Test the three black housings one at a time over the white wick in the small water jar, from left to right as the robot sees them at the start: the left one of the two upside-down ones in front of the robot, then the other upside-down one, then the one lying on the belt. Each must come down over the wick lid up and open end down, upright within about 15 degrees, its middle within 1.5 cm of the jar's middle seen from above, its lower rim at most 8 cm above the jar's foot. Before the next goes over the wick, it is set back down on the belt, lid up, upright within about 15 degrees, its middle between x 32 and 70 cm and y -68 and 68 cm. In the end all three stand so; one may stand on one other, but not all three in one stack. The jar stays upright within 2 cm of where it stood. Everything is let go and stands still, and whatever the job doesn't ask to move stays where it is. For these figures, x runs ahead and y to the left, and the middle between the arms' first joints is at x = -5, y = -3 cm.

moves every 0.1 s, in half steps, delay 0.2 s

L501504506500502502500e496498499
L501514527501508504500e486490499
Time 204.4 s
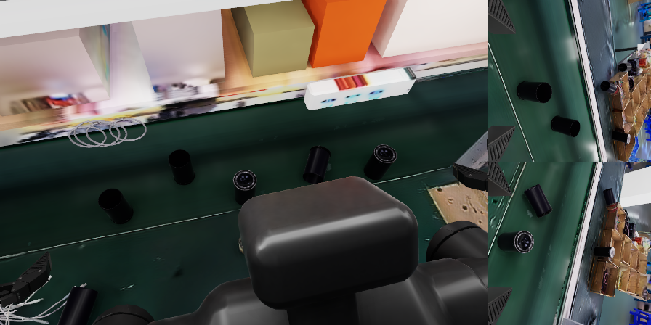C557 R617651352456558568584499555108e620666253 L397657302515559580599498483108e433660199

L506528552501514506500e472480498
L514546572500518508500e460470498
L525560585503522507500e453462499
L537572589506520501500e451458502
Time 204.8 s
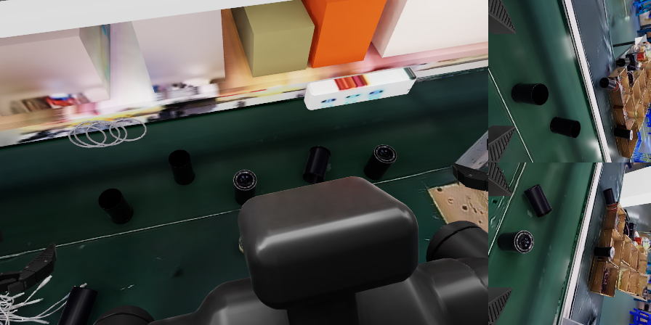C557 R617651352456558568584499555108e620666253 L398661311517558580597503477108e429657199

L544584585507516497500e450458506
L548592573506510493500e451458510
L546596556502502488500e454460513
L539596539500496488500e460464514
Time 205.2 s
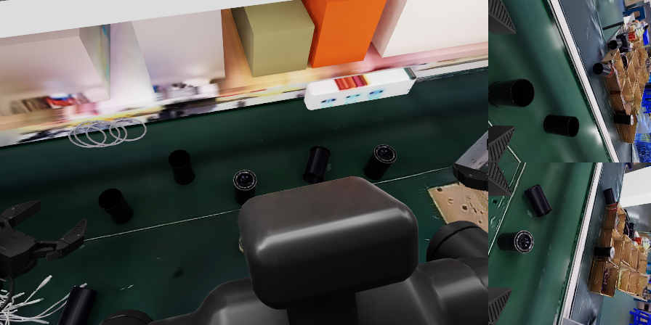C557 R617651352456558568584499555108e620666253 L404673330525553581594508466108e419649200

L528588522498494489500e469470514
L519574506496494491500e477478512
L508548500497496495500e487486505
L505522497e496494501
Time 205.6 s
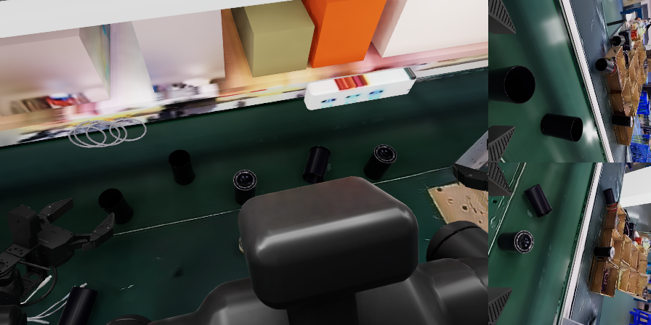C557 R617651352456558568584499555108e620666253 L411690338527550583595502468108e411642203

L500506498
hold
hold
hold
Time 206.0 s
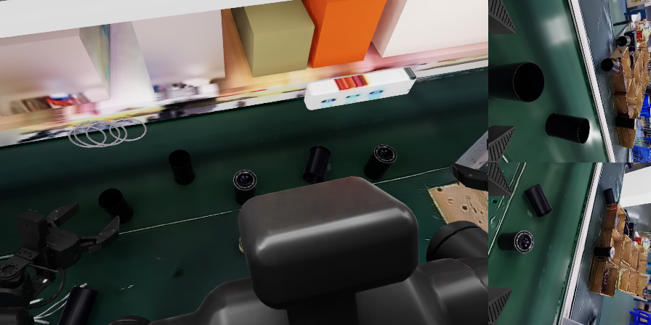C557 R617651352456558568584499555108e620666253 L412694338526550582595500469108e410641204

L504506509
L507512518
L510514522500500500492
L510514522500500500492
L509512524500500498483
L509512524500500498486
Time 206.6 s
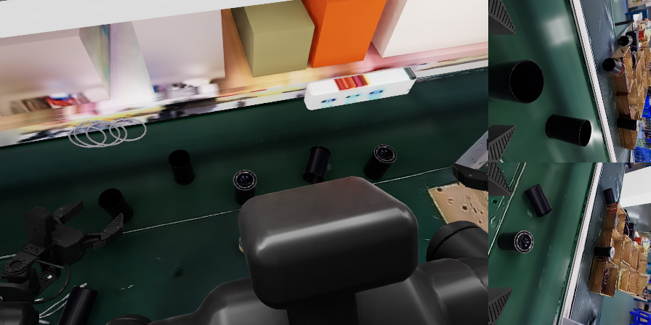C557 R617651352456558568584499555108e620666253 L413696341526551582595500470105e408642207

L509512524502500500481
L510512522502500500487
L507510516500500500460
L502504509500500500460
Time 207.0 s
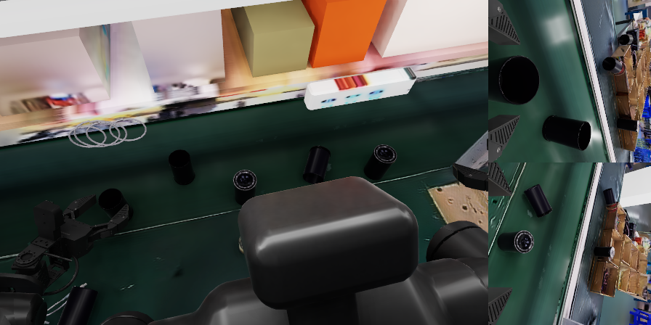C557 R617651352456558568584499555108e620666253 L415699346526550583595500470086e406644210

L499500504500500500460
L500500502500500500460
L500482502500500500460
L500464502500500500460
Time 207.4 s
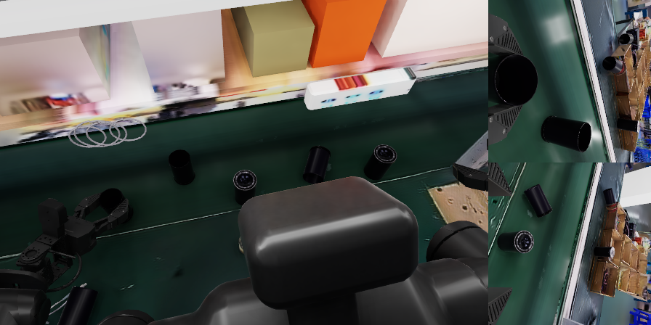C557 R617651352456558568584499555108e620666253 L415700347526550583595500470061e406644212

L515430507501498494490
L529408510502496488490
L521436506503498495490
L505476503
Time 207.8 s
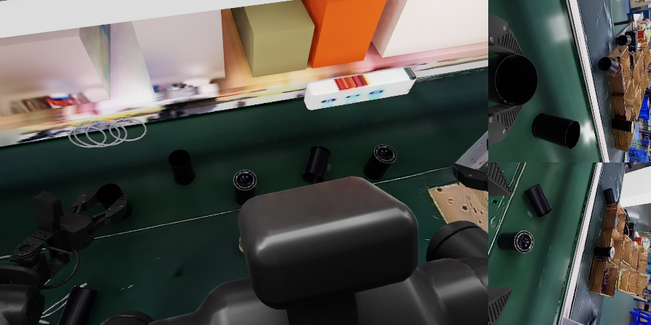C557 R617651352456558568584499555108e620666253 L417691348527550582596495471061e405643211

hold
hold
hold
L510496502503500496490e504504499
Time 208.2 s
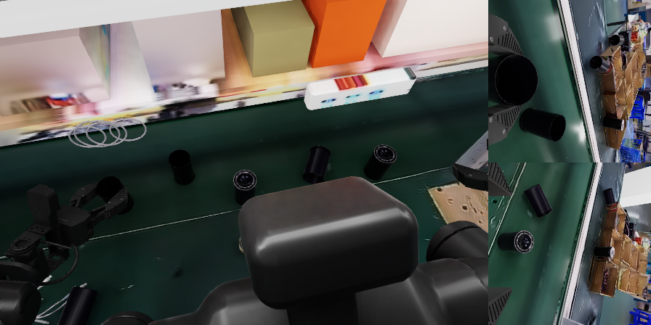C557 R617651352456558568584499555108e620666253 L419686348527549583596495472061e406642210

L534492505506498483490e511514494
L566484507511494466490e522526492
L589470512516490452490e533538488
L603458515517488438490e543550489
L604444520519484426490e553558493
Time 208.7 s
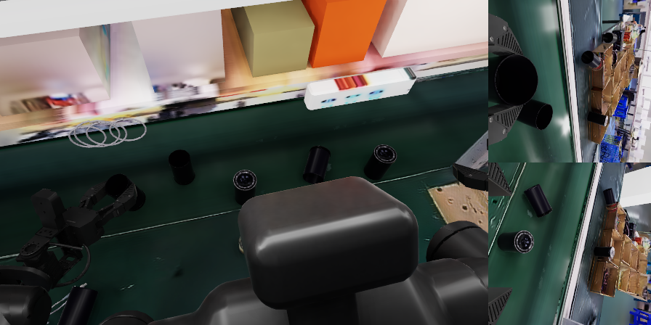C557 R617651352456558568584499555108e620666253 L427683350531539587595480475061e409646209

L592436521517478416490e560560496
L578440520511474408490e566562499
L565450522505474405490e571562504
L557466520499476404490e573560511
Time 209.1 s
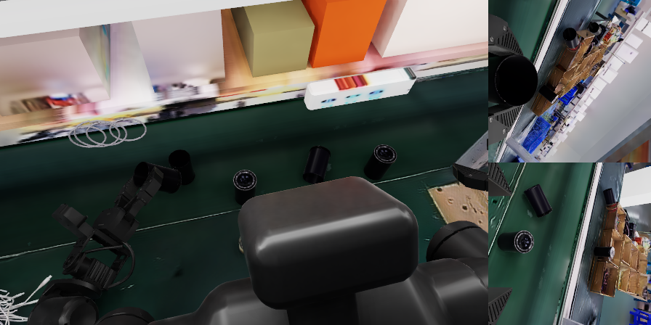C557 R617651352456558568584499555108e620666253 L445672354530509595573433483061e420657207

L556486518493480407490e571552515
L560500515487484414490e568546518
L567510512485490425490e561538519
L567512510486496438490e552530517
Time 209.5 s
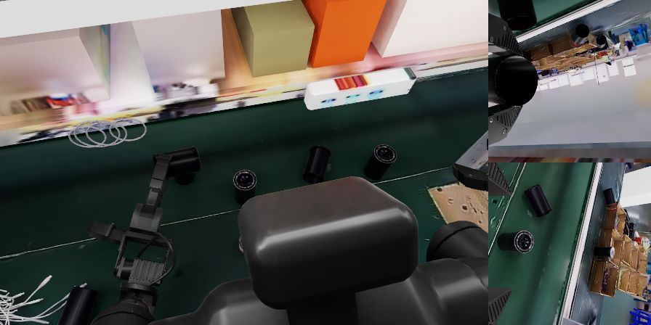C557 R617651352456558568584499555108e620666253 L455668357513498599516401496061e434668209

L558510508489500453490e538522514
L538504504494502472490e523512509
L518498502498502489490e509504504
L504496501
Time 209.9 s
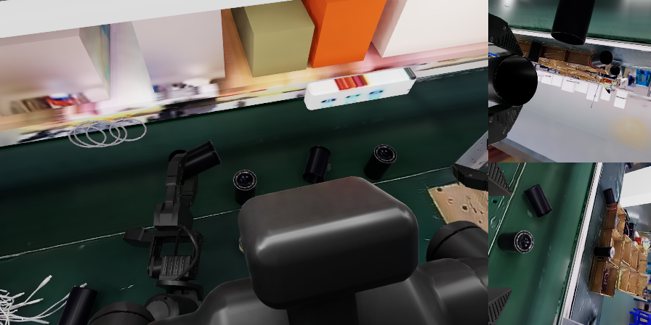C557 R617651352456558568584499555108e620666253 L466671359510504599475403506061e444674212

L502494502
L502494502
L500494500
L500496500
hold
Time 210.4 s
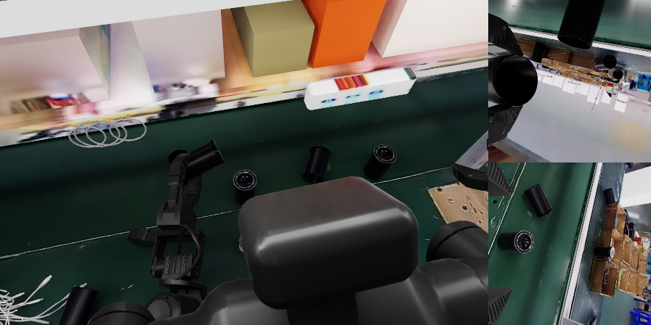C557 R617651352456558568584499555108e620666253 L468671359511504599473404507061e445674212

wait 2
R495502503e500500502
R483506511500494500500e499502504
R465512523502488502500e498504508
R446518536503482505500e496506511
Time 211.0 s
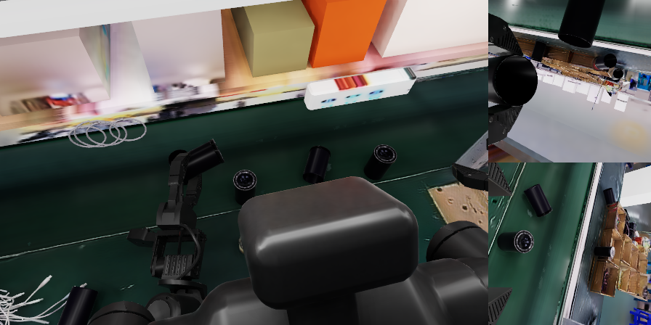C557 R616652352456558568584499555108e620666253 L468671359511504599473404507061e445674212

R426522542505476507500e492510517
R404522548508472510500e492512519
R383518551510470512500e489512522
R364514547510468519500e489514524
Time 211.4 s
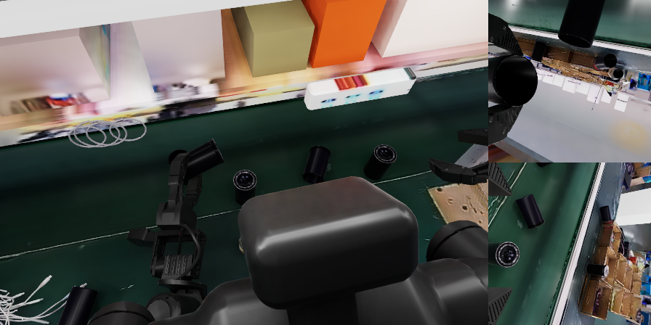C557 R603655360444554563575500566108e619667256 L468671359511504599473404507061e445674212

R344504543514468523500e486514526
R333492535514470530500e486514526
R323478525513470537500e484514529
R321466514507474544500e483514531
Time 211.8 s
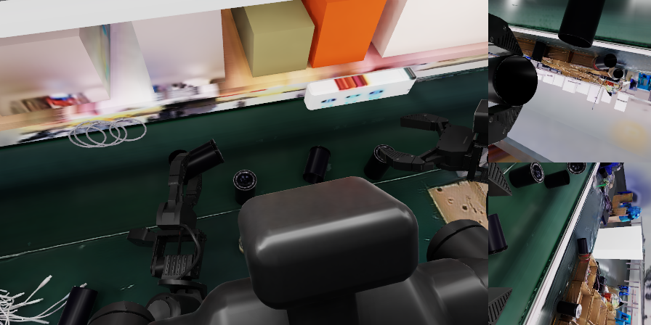C557 R575657370425539553559502581108e617670261 L468671359511504599473404506061e445674212

R326456503502478549500e483514531
R336450495498482551500e482512529
R349450491489486553500e482512527
R366452489479490553500e480512527
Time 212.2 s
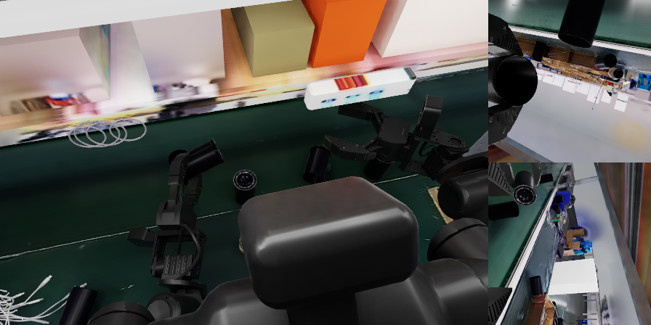C557 R539648373410509542543514589108e614673267 L468671359511504599473404506061e445674212

R381466492469494551500e481510525
R397482495460496547500e481510523
R407506497453496539500e481508521
R413526496448496532500e484508519
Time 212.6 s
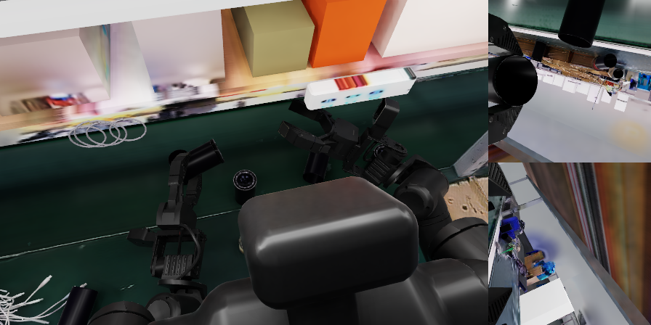C557 R514638372410480540528543586108e610675271 L468671359511504599473404506061e445674212

R419548496446498526500e485506515
R424564490445498517500e487506514
R430574483449496512500e487504512
R437576479454496507500e490504510
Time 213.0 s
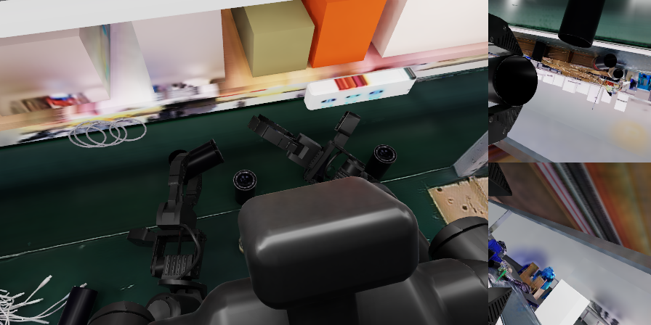C557 R498645373415477548515577562108e606676274 L468671359511504599473404506061e445674212

R446576475457496501500e492504509
R456566475465496499500e493502507
R468550479476496499500e495502505
R480530486486498499500e497500504
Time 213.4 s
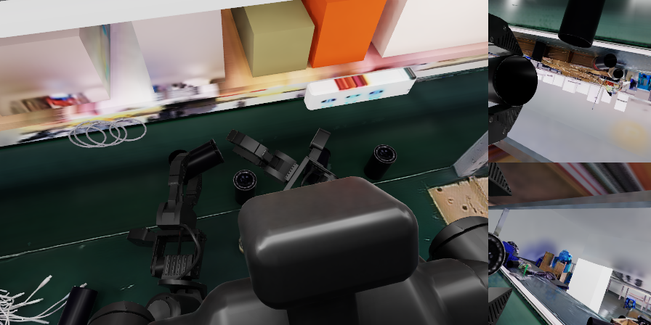C557 R486660369415491552510594533108e604677276 L468671359511504599473404506061e445674212

R493510494e500500502
hold
hold
hold
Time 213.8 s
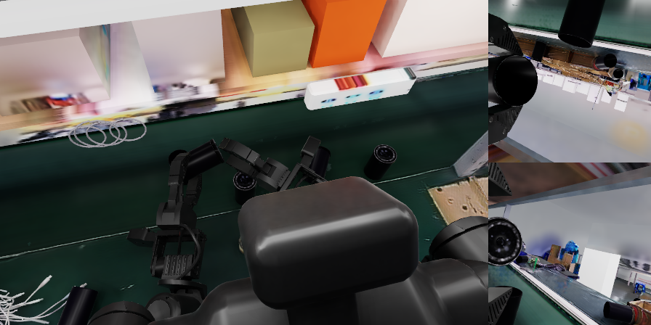C557 R482665366415496552510596525108e604677276 L468671359511504599473404506061e445675213

hold
L518498510e518512512
L554490527e544528536
L567486532e548530543
L541488517e525516526
L511496504
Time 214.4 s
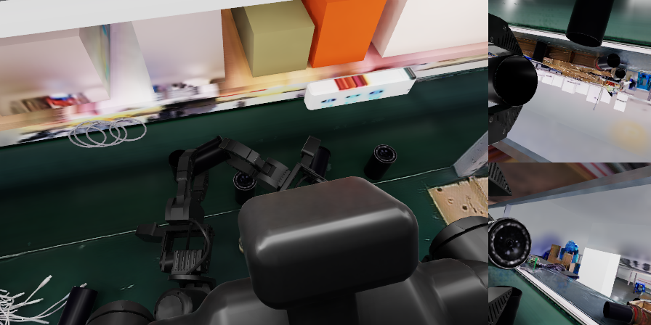C557 R483665366415496552510596525108e604677277 L474670362510504599473404507061e449677215

hold
hold
hold
R500500500500500500460
R500500500500500500460
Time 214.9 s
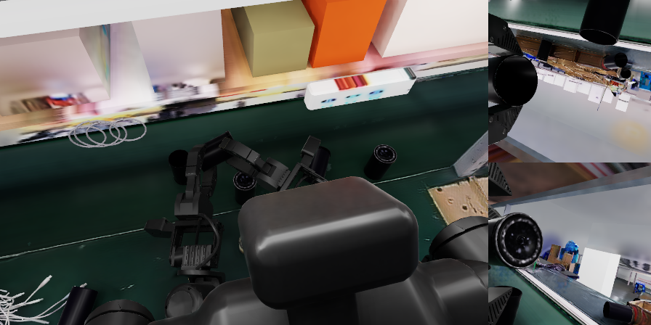C557 R483665366415496552510596525108e604677277 L477669364511504599472404506061e452679218

R500500500500500500460
R500500500500500500460
R500500500500500500460
R500500500500500500460
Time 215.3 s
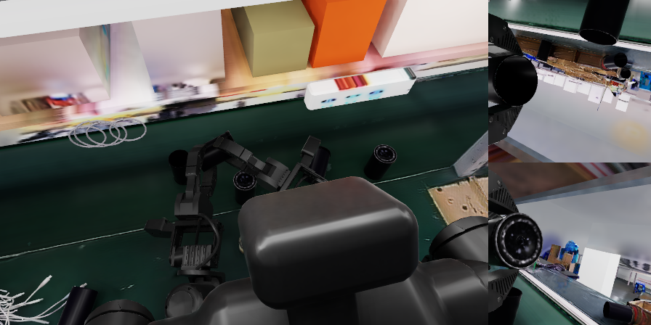C557 R483665366415496552510596525067e604677277 L477669364511504599473404506061e452679218

R500500500500498500460
R500500500500500500460
R500498500500500500460
hold
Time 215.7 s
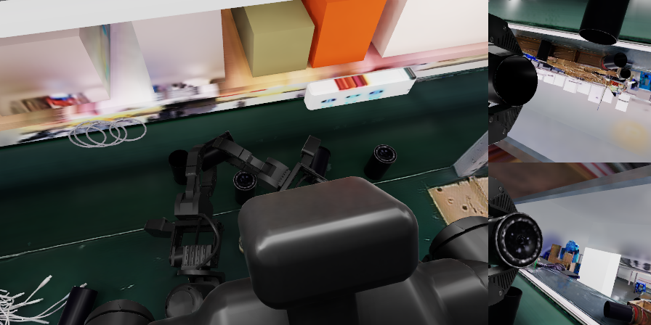C557 R483665366414496552510596525062e604677277 L477669364511504599473404506061e452679218

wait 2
L500500500500500500540
L500500500500500500540
L498498498500500500540
L497496493500500500527e477496501
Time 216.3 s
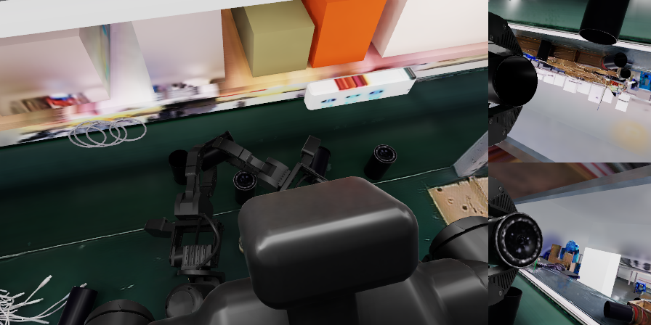C557 R483665366414496552510596525062e604677277 L477669364511504599473404506072e451679218

L491488482500500500514e469490492
L489480475500500500506
L474462448499502504500
L459446422500502508500
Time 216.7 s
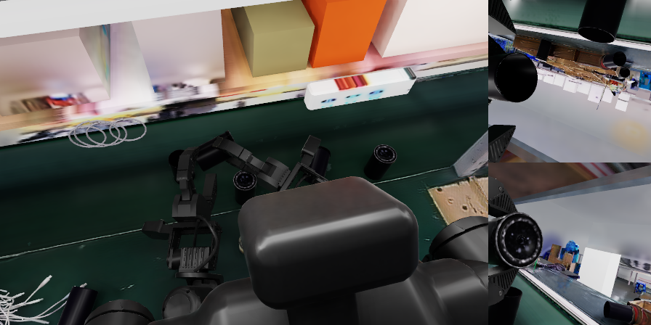C557 R483665366414496552510596525062e604677277 L476667362511504599473404506107e447677217

L431434439500506520500
L411436465497508532500
L437454487501504525500
L481482494500502508500
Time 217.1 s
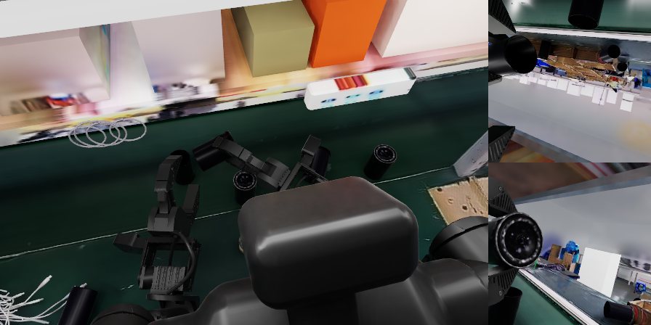C557 R483665366414496552510596525062e604677277 L466657350514506599483402509108e434667207

hold
hold
hold
hold
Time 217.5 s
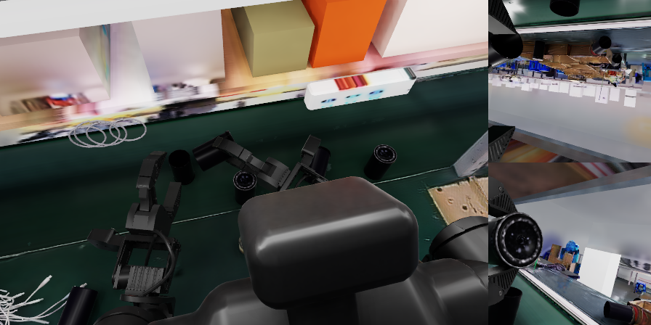C557 R483665366414496552510596525062e604677277 L461653349515507599490401509108e425661206

R494482489511494498490e508496510
R477438452540478492490e527486538
R464402399575456481490e553466570
R467412346597436467490e572444595
R490464320606428452490e582420605
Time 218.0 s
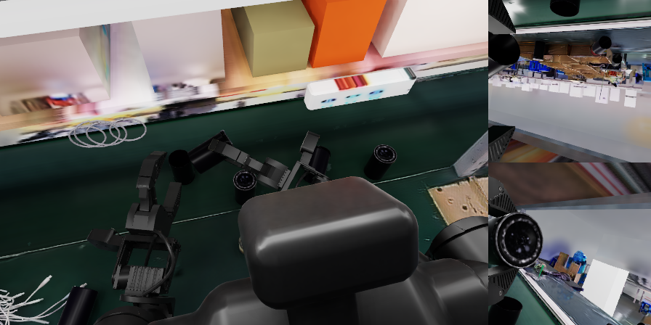C557 R481660362411492545511592537062e606676280 L461653349515507599490401509108e425661206

R531534333604428442490e584400599
R573588374591434433490e579390582
R600606431575450434490e567392559
R601588478556468444490e552410537
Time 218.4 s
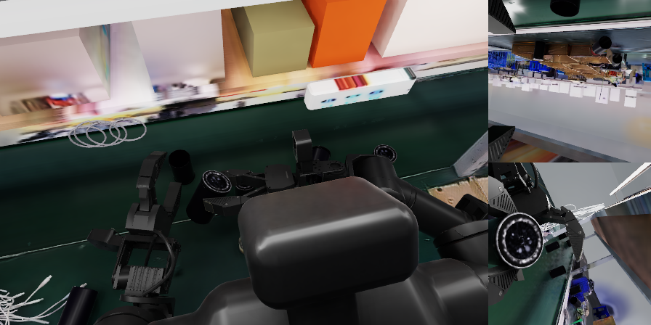C557 R481657325402517489495533594062e624659300 L461653349515507599490401509108e425661206

R570554496534484464490e531442519
R529518500513494486490e513476507
R507502497
hold
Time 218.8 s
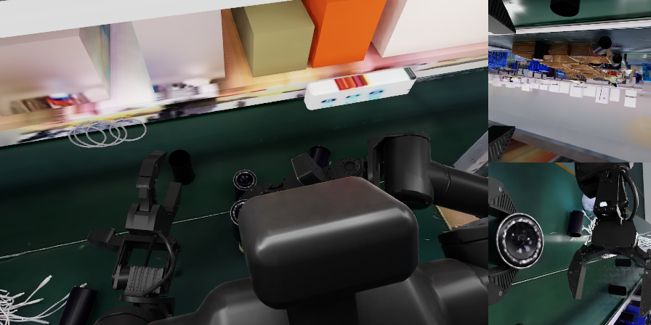C557 R497672320417553482481503598062e633643308 L461653349515507599490401509108e425661206

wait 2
R502512500
R504522503
R504528501
R504528501500500502490
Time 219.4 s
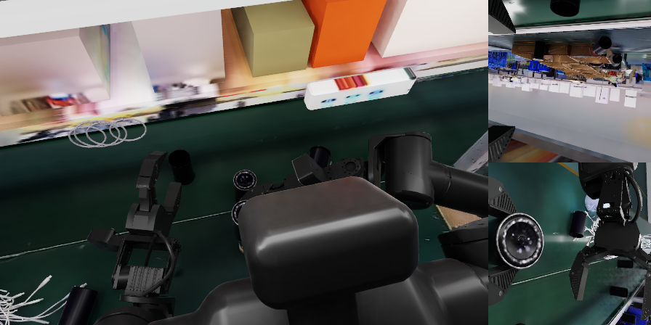C557 R498673320418554482480502598062e633643308 L461653349515507599490401509108e425661206

R502528498
R505530497
R503528496
R500530498
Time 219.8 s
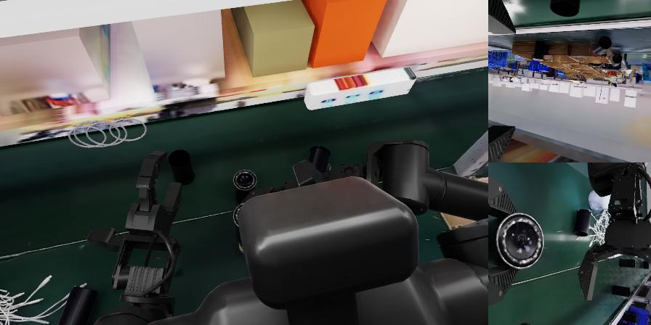C557 R498678320417553483480501598062e635643306 L461653349515507599490401509108e425661206

R499530496
R499526496
R499522496
R499518496
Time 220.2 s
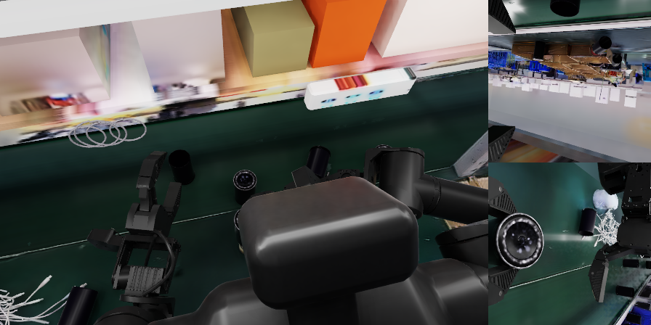C557 R499684321417553483480501598062e635644304 L461653349515507599490401509108e425661206

R499512496
R499508496
R498504498
R498502498
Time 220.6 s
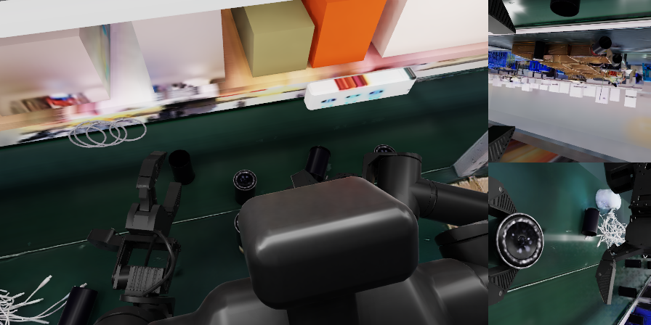C557 R499687321417553483480502598062e635645303 L461653349515507599490401509108e425661206

R498478498
R499456496
R498422502
R497404504
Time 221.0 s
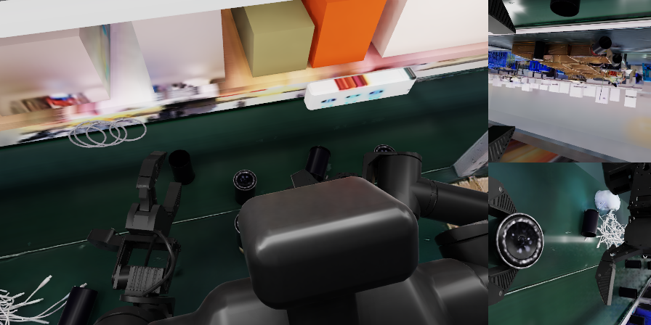C557 R499685320417553482480503598062e635644304 L461653349515507599490401509108e425661206

R496434507
R496474507
hold
hold
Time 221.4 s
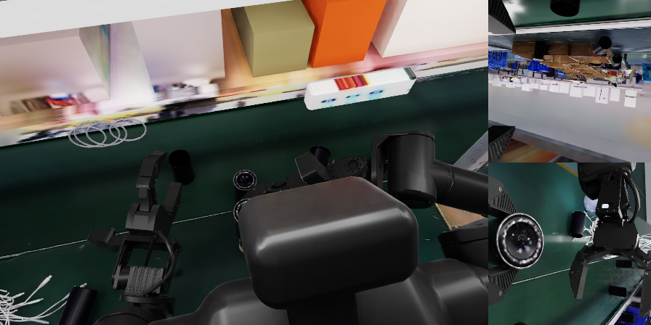C557 R499671320417553482480502598062e634641308 L461653349515507599490401509108e425661206

hold
R499502524502506500490e498502502
R503508595502520500490e493506507
R513514674502536498490e485512513
R529514725502546498490e478514518
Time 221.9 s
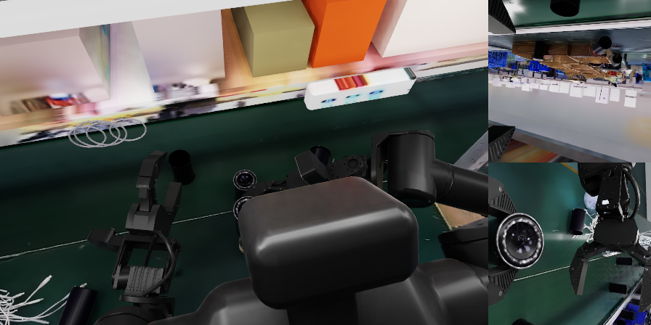C557 R499672324417553485483502599062e634642308 L461653349515507599490401509108e425661206

R543512727502548500490e478514518
R548510694500544502490e480512516
R536504622498528502490e485508511
R516500550500510502490e493504505
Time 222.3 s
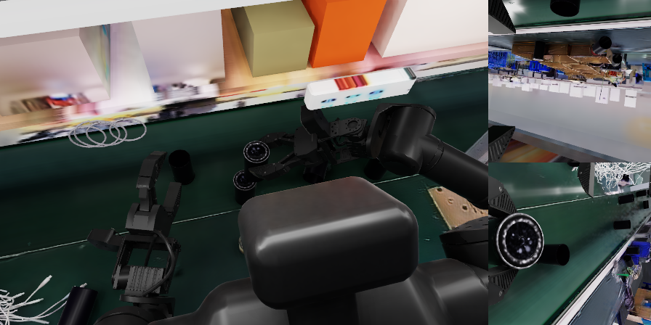C557 R504675361416554508510501599062e631644311 L461653349515507599490401509108e425661206

R502498511
hold
hold
hold
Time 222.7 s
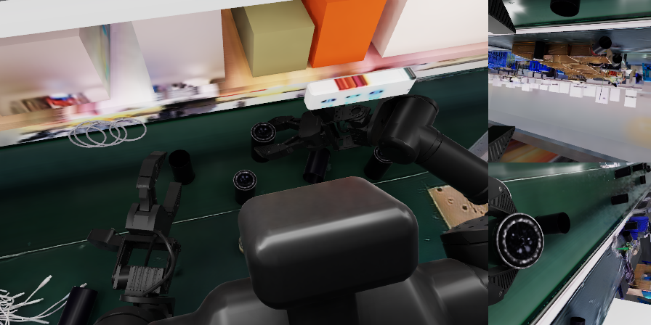C557 R508675377417553518522501597062e629645312 L461653349515507599490401509108e425661206

R499528506498502500490e497510495
R500590512e490528481
R500646498e488544469
R502640480e490538469
R502574478e495518485
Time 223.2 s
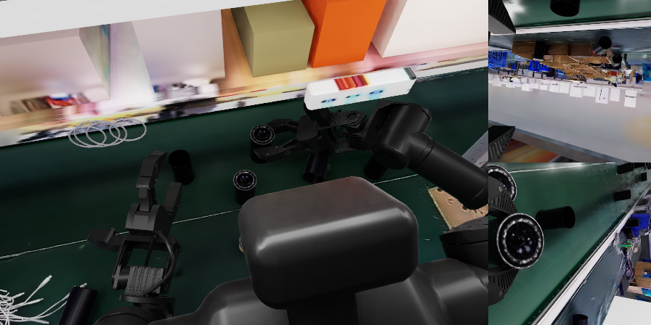C557 R508685380417552520523500597062e628648311 L461653349515507599490401509108e425661206

R502518492
hold
hold
hold
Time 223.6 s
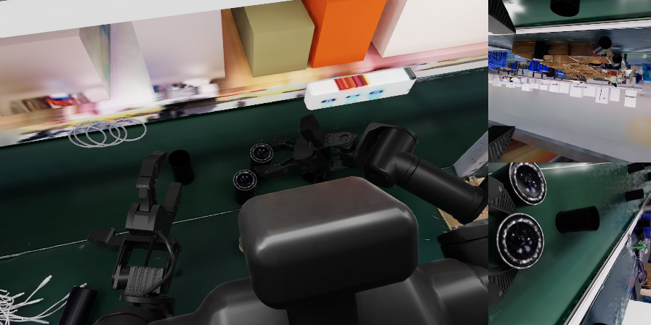C557 R508698377418553519523502597062e627652307 L461653349515507599490401509108e425661206

R500510500
R500522500
R500526498
R499522496
R498514498
R498510498
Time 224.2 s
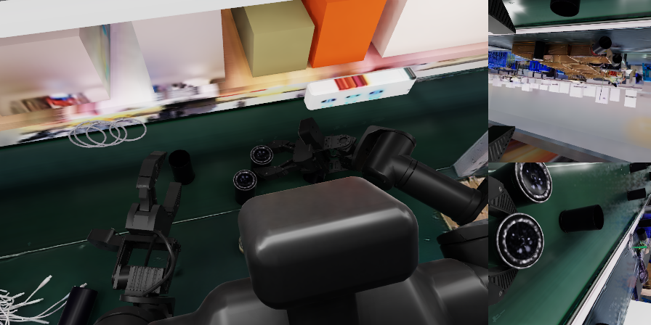C557 R509701377418553519523502597062e626653307 L461653349515507599490401509108e425661206

R500506500500498500531
R498504498500498500531
R511486496500500500540
R524470495500500500529
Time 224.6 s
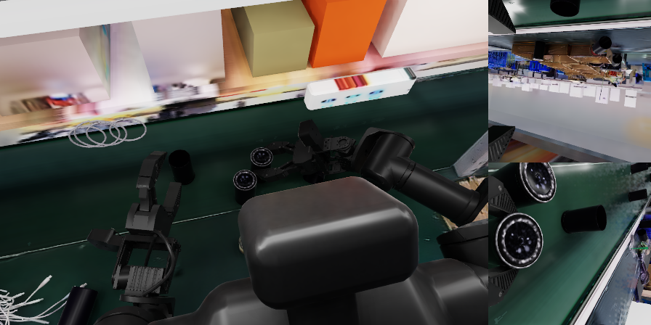C557 R509703377417553518523502597071e626653306 L461653349515507599490401509108e425661206

R546446493500500498517
R560432488500500498508
R566422489
R564424489
